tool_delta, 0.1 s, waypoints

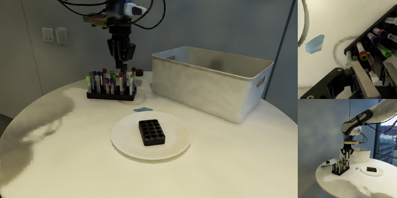R -94 213 705, 0 100 0, -67 0 74, 30. Camera 346, 1 44 90, 100 -3 0

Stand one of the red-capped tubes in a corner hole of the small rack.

R502499516500500498499
